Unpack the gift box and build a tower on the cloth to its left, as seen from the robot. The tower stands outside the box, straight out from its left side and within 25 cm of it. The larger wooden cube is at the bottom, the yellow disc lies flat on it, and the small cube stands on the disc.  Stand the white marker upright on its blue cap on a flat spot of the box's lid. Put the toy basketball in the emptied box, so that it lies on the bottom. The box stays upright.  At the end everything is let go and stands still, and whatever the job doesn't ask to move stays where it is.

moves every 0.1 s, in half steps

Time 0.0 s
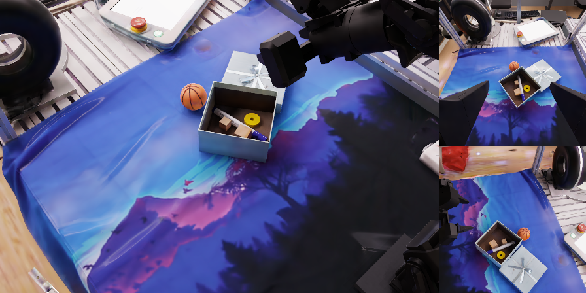C553 R521600373447563557575502566087

R498502501497502499500
R495514508490506499500
R488524515479514501500
R484536522471520502500
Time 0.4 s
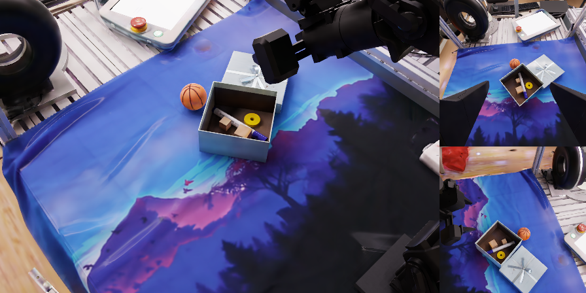C553 R520604375451568554579509561087

R480550527465528501500
R477562531458534498500
R477570534454540499500
R477578531453544497500
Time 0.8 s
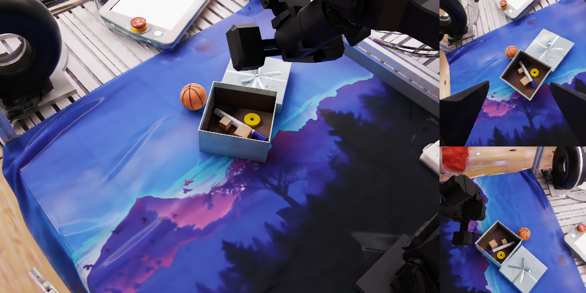C553 R516614381461581544589521540087

R479586530453548494500
R482592528455552489500
R485594524458552487500
R489594519462552486500
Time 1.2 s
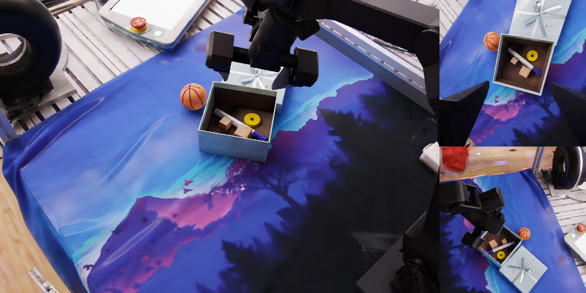C553 R512635387482595525598520494087

R493590514467550486500
R497582509471546485500
R500574507476540485500
R500562504481534486500
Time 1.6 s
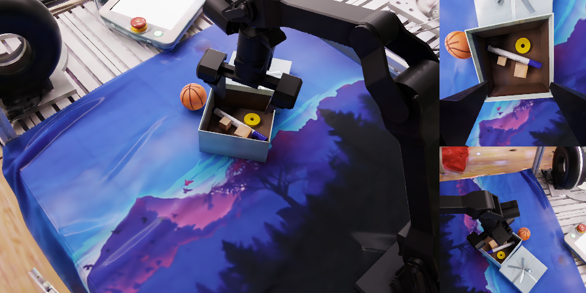C553 R511651388498600509593506463087

R501546502488524489500
R503526501493514493500
R501510502498506497500
hold
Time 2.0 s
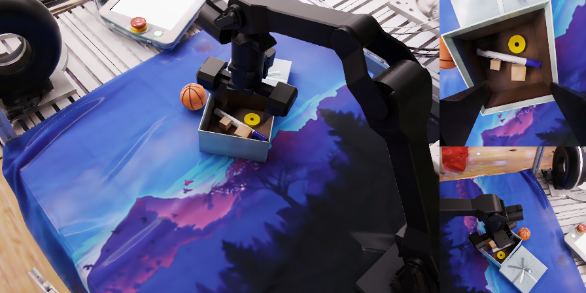C553 R512656388503600505589500454087

hold
hold
hold
R502510499500500500460
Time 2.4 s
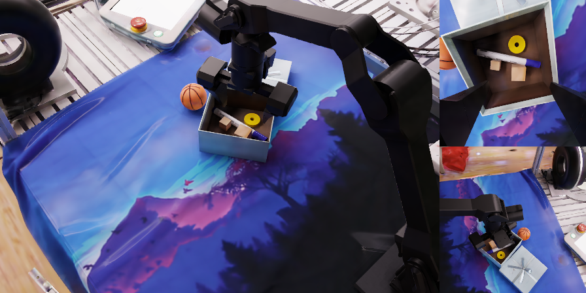C553 R512656389503600505589500454079

R500520496500500500460
R500528496500500500474
R498526497500500500495
R499526498500500500509
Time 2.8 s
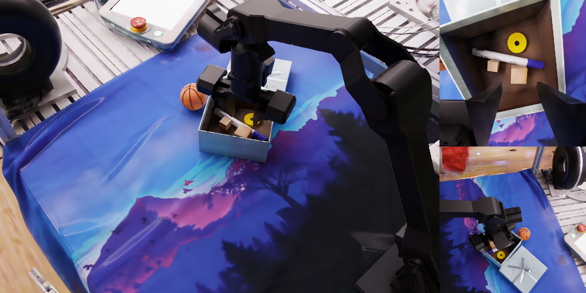C553 R512661388503600505589500454045

R500524500
R502516499
R500516500
R502518499
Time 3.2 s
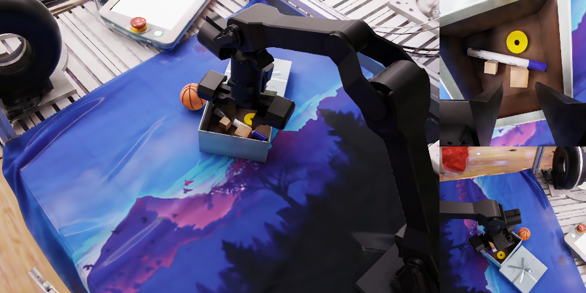C553 R512664388503600505589500454045

R500518500
R500514500
R500514500
R500516500
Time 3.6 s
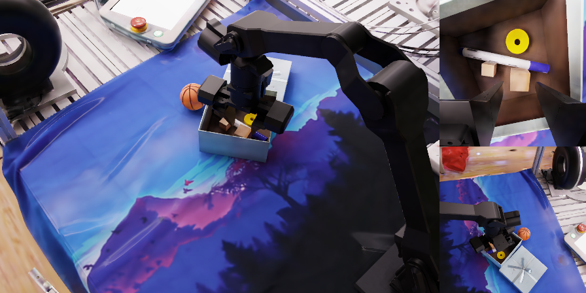C553 R512667388503600505589500454045

R500512500
R500510500
R499512498
R501510497
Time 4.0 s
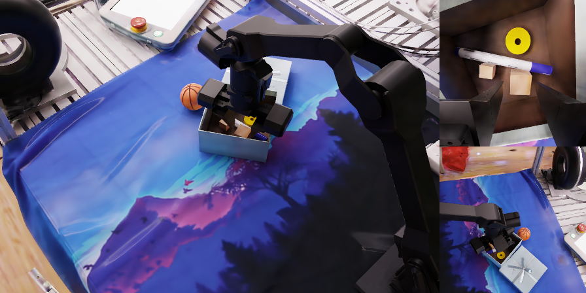C553 R512670388503600505589500454045

R500508500
R500508500
R500508500
R501508497
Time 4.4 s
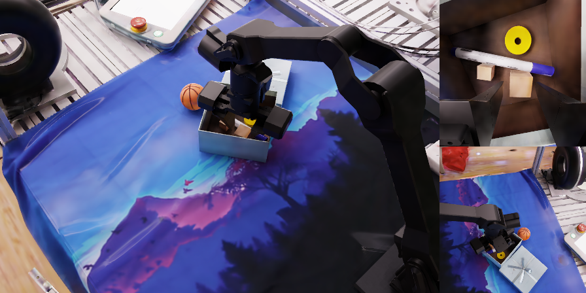C553 R512671388503600505589500454045

R500510500
R500510500
R500512500
R500510500
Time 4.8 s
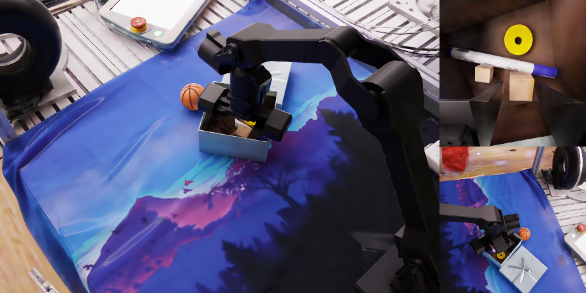C553 R512673388503600505589500454045

R500508500
R501506497
hold
hold
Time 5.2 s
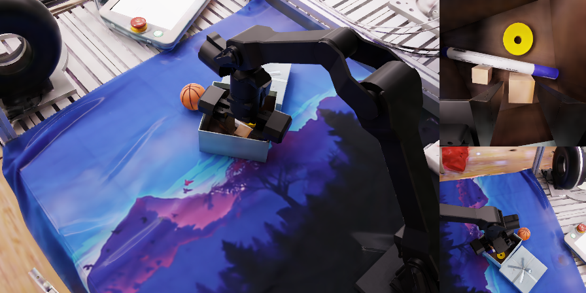C553 R512674388503600505589500454045

hold
hold
R500500500500500500477
R498500501500500500477
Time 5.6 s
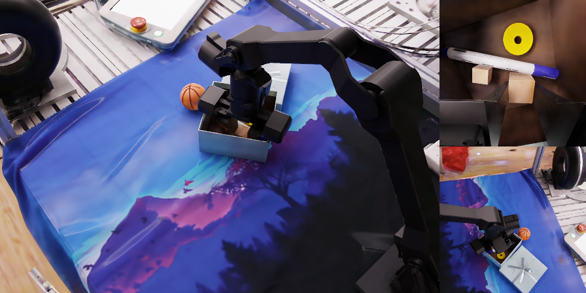C553 R512674388503600505589500454029

R501500502500500500490
R500498500500500500495
R502500499500500500495
R498500501500500500495
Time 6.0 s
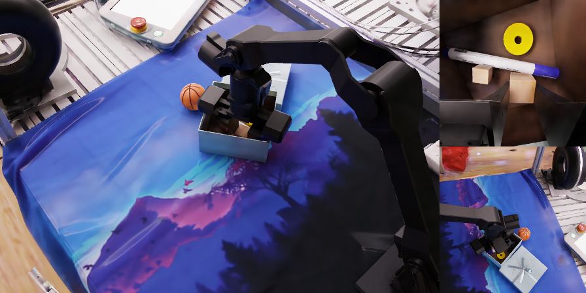C553 R512674388503600505589500454027

R500490500500500500505
R500478500
R502474499
R500474500
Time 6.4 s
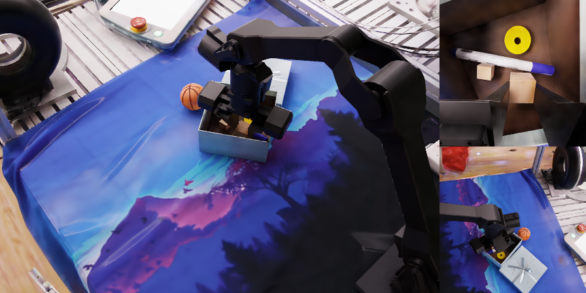C553 R512670388503600505589500454027

R500474500
R501472502
R500472500
R500474500
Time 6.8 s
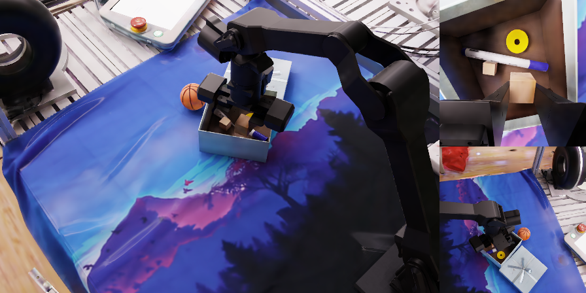C553 R512665388503600505589500454027

R500474500
R498474501
R499474503
R499474503
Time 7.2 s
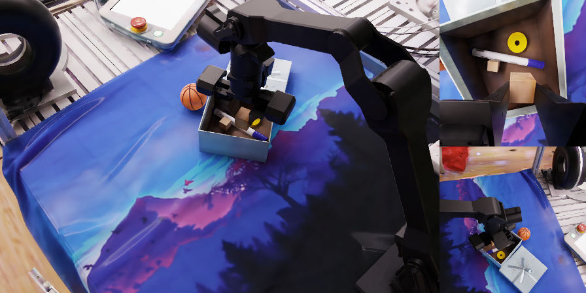C553 R511660388503600505589500454027

R499472503
R499472503
R499474503
R499474506
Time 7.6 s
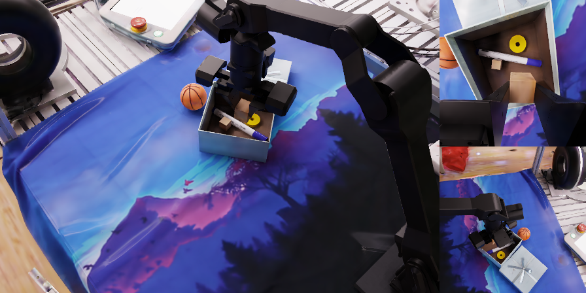C553 R511654389502600505589500454027

R499486503
R500496500
hold
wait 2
R486500485500494500500
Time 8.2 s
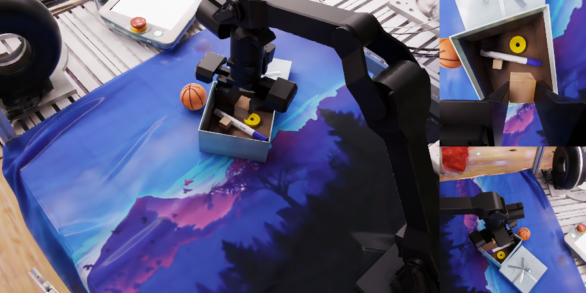C553 R511653389503600505589500454027

R451502450500480500500
R417504408500464500500
R404502381500454500500
R417502382500458500500
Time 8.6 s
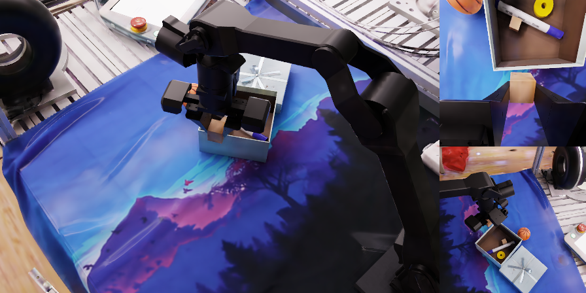C553 R495654370501600505597500477027

R446502416500472500500
R479500464500488500500
R497498495
hold
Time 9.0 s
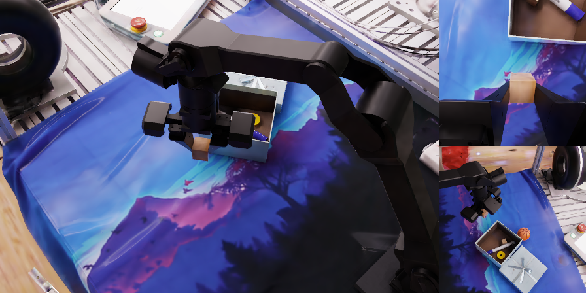C553 R491654363501600505599500486027

hold
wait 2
R500510500
R500522500
R502528499
